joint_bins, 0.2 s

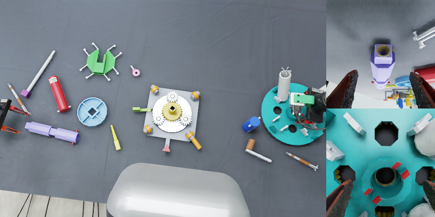R joints 24 123 -96 5 -66 -62, 462 -410 62, 2 25 -97, 100 -7 0, 75. L joints -14 108 -111 -38 73 -65, 324 515 56, -8 -57 -82, 99 -14 0, 55. Camera 159 23 1027, 26 3 -96, 10 -99 0

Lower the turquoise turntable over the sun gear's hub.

127 129 127 128 129 128 235 128 128 128 128 128 128 174
